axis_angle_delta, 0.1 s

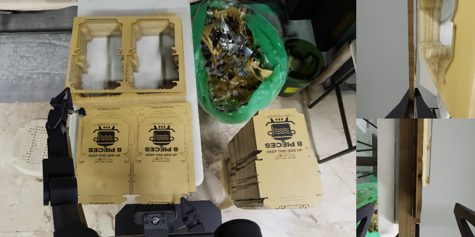R 161 -74 23, 92 38 0, 0 1 100, 99. L 635 400 130, 98 -21 -3, -3 1 -100, 4. Camera 80 -48 1324, 32 -2 -95, -4 -100 0

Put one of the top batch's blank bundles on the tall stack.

right position: -0.1 1.0 0.3; rotation: 0.57 0.15 -0.81 0.9; gripper: 9.9
left rotation: -0.27 -0.96 -0.03 0.2; gripper: 0.0
